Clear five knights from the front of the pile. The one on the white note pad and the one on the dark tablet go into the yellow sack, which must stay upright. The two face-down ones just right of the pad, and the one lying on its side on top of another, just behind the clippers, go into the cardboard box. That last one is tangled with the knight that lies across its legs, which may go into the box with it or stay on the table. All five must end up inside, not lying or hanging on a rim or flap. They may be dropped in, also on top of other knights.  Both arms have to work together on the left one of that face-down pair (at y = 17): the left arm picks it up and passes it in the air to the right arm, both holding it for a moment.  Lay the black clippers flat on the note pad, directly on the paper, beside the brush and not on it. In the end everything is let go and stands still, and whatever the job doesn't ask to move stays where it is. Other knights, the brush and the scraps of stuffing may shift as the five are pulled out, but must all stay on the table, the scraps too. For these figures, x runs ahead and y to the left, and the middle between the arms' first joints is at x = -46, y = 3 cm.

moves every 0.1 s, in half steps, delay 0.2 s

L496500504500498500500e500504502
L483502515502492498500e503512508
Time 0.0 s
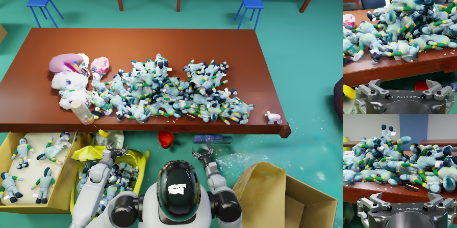C560 R545810379481532593598502520102e578785218 L416805375516555582598503479101e385762228

L468504531504486494500e505526518
L452510546505478492500e510538527
L441512559505472490500e511548539
L437518567505470486500e514554551
L434522576505468484500e515558563
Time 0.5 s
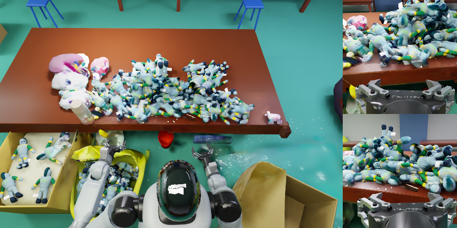C560 R545810379481532593598502520102e578785218 L409805383508552585600499491101e387768233

L436528581503466482500e518558577
L445528589501466482500e519556589
L455528592501468482500e520550601
L470528595499470482500e521542609
L482526596495472482500e522532619
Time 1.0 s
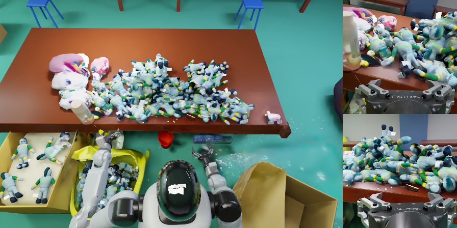C560 R545810379481532593598502520102e578785218 L394809405490549587597484520101e391782252

L494516597493474485500e522520623
L502508594491476487500e520506623
L511500589491480489500e520496619
L515490581491484493500e519486611
L516484573490486495500e518478603
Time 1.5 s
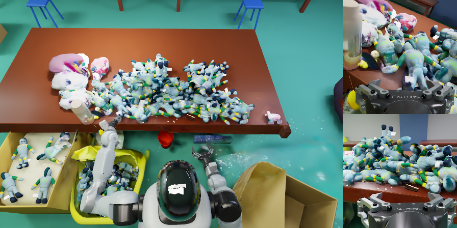C560 R545810379481532593598502520102e578785218 L391811433476556580585472545101e396787285

L515478563490488497500e517472591
L512476551492490499500e514472577
L509478539494492498500e513474559
L508484525496494498500e510480543
L505492514e506488526
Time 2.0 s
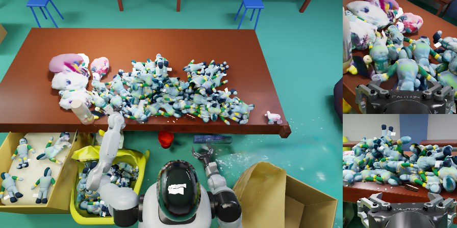C560 R545810379481532593598502520102e578785218 L395804448470562573579473555101e400782307

L502500506e503494512
hold
hold
L500504500
hold
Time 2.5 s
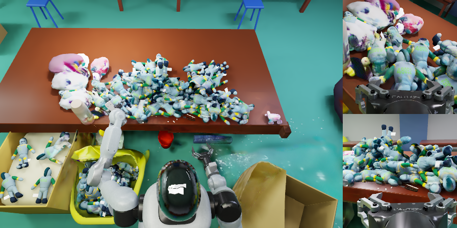C560 R545810379481532593598502520102e578785218 L395802450469563572578474557101e401779311

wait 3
L501526516
L501550534
L498546522
L494544523e502486520
L493550535e506482530
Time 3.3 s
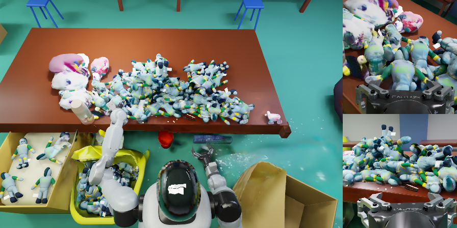C560 R545810379481532593598502520102e578785218 L396809454470563572578473557101e403779314

L491566535
L492548521
L494544525
L491550537
L495562535
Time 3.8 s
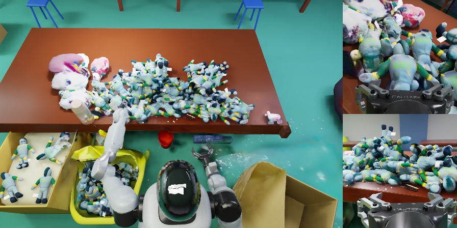C560 R545810379481532593598502520102e578785218 L395820463470562572578473556101e407777320

L491548519
L485536517
L486530523
L488528521
L487526515
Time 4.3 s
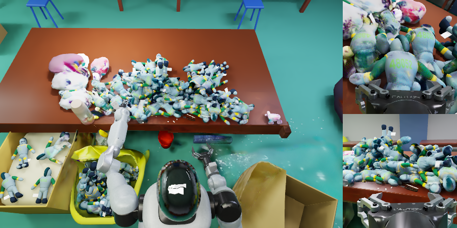C560 R545810379481532593598502520102e578785218 L394830471470562572578473556101e413774328

L489522511
L491518507
L493514507
L493512509
L495512508
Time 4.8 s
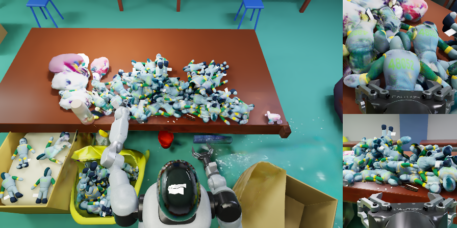C560 R545810379481532593598502520102e578785218 L393834474469563572578473557101e418771333

L495514506
L494510502
L496506500
hold
hold
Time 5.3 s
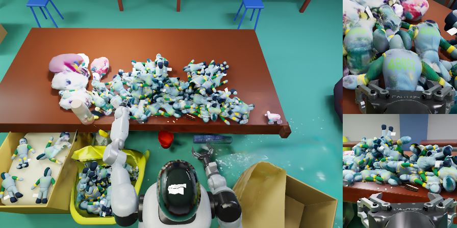C560 R545810379481532593598502520102e578785218 L392837476469563572578473557101e421768336

hold
hold
L500500500498500500460
L500500500498500500460
L500500500500500500460
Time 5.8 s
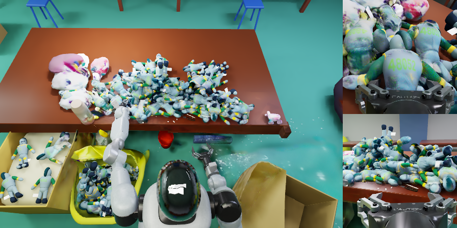C560 R545810379481532593598502520102e578785218 L392837476469563571578474557097e421768337

L502502498500500500460
L502502498500500500460
L502502498500500500460
L500502498500500500460
hold
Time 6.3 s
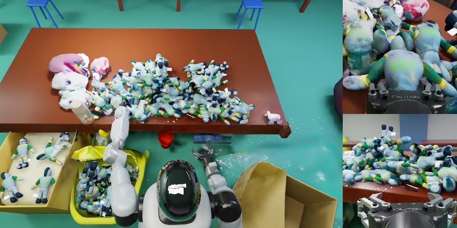C560 R545810379481532593598502520102e578785218 L392837476469563571578474557067e421768337

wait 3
L500492504
L501480508
L499464514
L500450522
L500426522
L497410516
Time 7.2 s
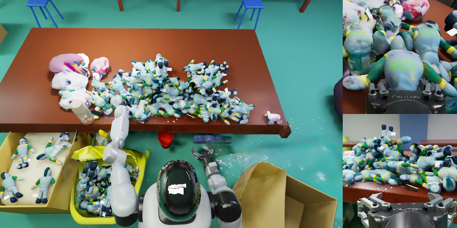C560 R545810379481532593598502520102e578785218 L392833477469564570578475557067e420767337

L500390504
L501386488
L507398457
L511412435
L508440429
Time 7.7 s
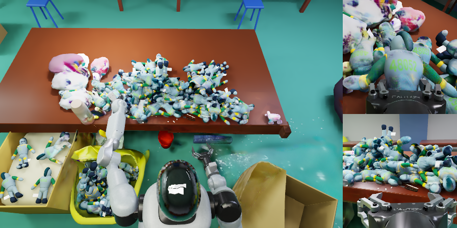C560 R545810379481532593598502520102e578785218 L391812473468564570577475558067e411768330

L509452439e445510440
L507466437e445502444
L501474460
L505478459
L499480444
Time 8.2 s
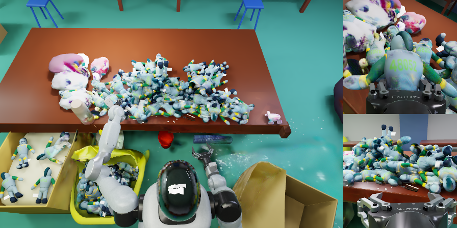C560 R545810379481532593598502520102e578785218 L392805455469564571578475557067e398773315

L495480432
L501478458e465488463
L501480458e463484463
L497482442
L498484432
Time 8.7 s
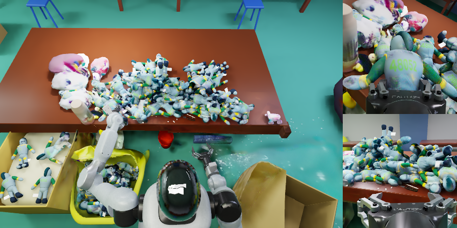C560 R545810379481532593598502520102e578785218 L392803441469564571578474557067e390774303

L501480458
L499482458
L495484442
L493484436
L499482458
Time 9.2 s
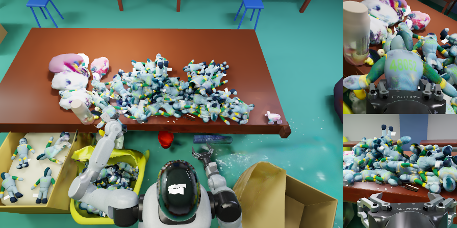C560 R545810379481532593598502520102e578785218 L392803427469564571578474557067e383772292

L499484466
L497486466
L496486470
L498486476
L499488482
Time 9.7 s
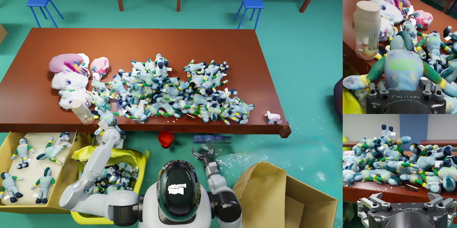C560 R545810379481532593598502520102e578785218 L391802414469564571578474557067e377767280

L497488486
L495488488
L497488490
L499490490
L497490490
